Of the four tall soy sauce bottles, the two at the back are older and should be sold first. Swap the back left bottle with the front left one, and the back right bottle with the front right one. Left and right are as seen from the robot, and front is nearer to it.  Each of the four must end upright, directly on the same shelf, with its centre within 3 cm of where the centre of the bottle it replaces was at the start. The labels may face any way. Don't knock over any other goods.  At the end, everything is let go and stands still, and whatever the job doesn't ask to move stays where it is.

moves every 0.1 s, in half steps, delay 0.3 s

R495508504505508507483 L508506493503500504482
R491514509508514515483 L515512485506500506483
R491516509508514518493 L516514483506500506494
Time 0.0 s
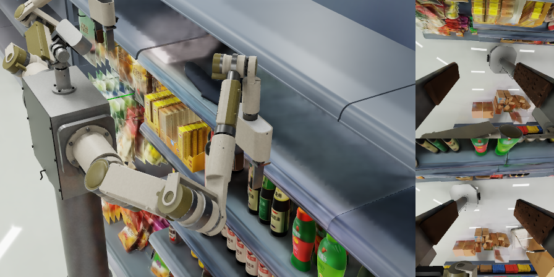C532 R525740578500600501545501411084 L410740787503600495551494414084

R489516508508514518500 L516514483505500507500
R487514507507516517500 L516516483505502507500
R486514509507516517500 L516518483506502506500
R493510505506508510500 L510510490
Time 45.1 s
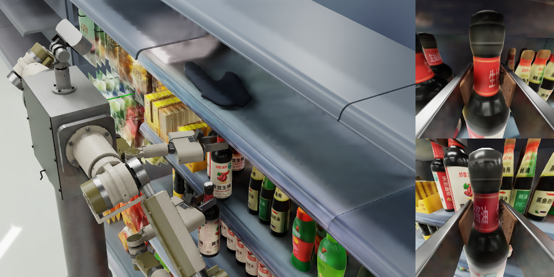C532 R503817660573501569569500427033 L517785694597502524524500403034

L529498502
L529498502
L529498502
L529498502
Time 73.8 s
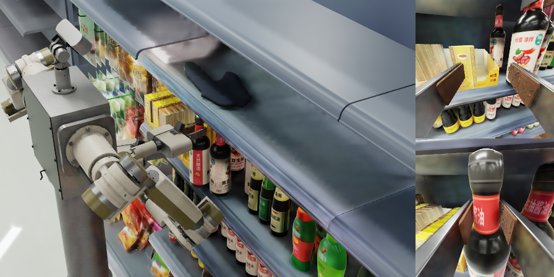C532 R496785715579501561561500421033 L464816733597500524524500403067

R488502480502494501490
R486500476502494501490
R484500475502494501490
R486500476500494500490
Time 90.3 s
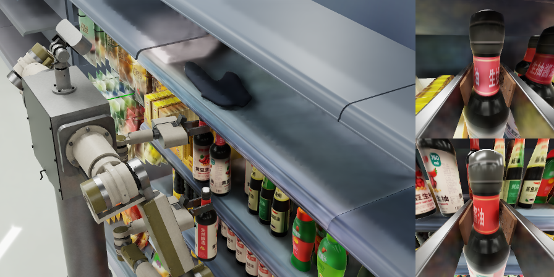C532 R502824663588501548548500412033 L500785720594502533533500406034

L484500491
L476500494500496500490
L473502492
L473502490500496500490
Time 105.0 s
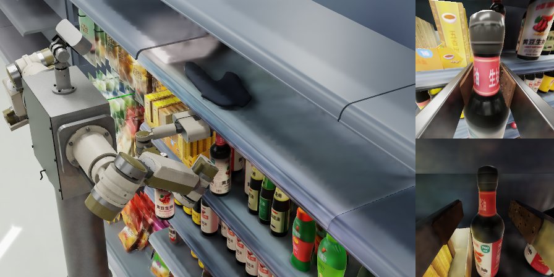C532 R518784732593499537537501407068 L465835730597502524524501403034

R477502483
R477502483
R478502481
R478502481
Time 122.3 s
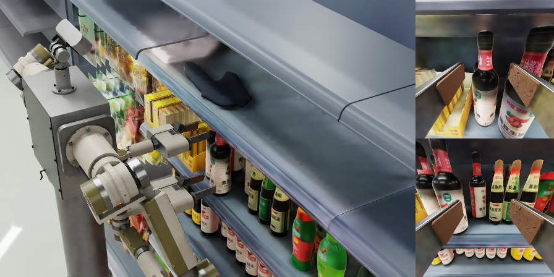C532 R502805664587499549549501413068 L497786715587500550550500413067

done
